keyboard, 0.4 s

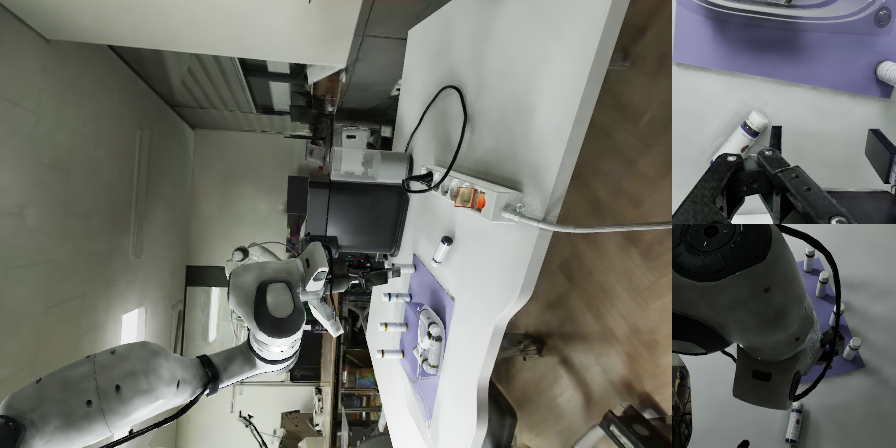R -691 201 231, -18 96 21, -84 -26 48, 65. Camera 308, -89 10 43, 11 99 0

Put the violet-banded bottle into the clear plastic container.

> d50 f24 w16 k12 e24 j3 x1
